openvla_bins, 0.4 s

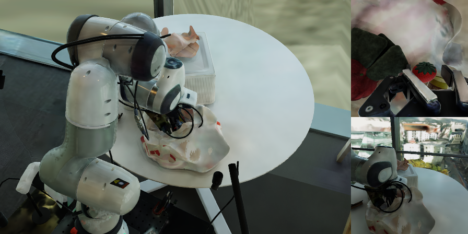R -16 46 1465, -1 63 78, -56 -65 52, 56. Camera 1200, 1 -63 -77

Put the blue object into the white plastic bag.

128 126 125 128 128 128 170
